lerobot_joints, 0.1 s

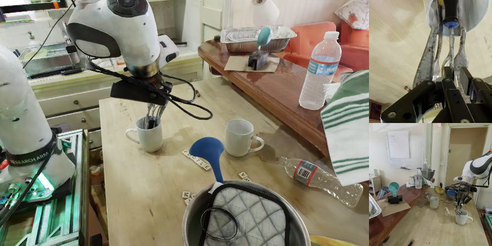R joints 17 -31 -29 -166 28 140 -89, 355 40 164, 15 52 -84, -86 48 14, 18. Camera 254 -590 496, 25 78 -57, 94 -33 -5
{"j1.pos": 17.2, "j2.pos": -31.4, "j3.pos": -29.4, "j4.pos": -166.0, "j5.pos": 27.9, "j6.pos": 139.8, "j7.pos": -89.2, "grip.pos": 21}

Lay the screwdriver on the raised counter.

{"j1.pos": 17.3, "j2.pos": -30.7, "j3.pos": -29.5, "j4.pos": -165.4, "j5.pos": 27.9, "j6.pos": 139.6, "j7.pos": -89.3, "grip.pos": 21}
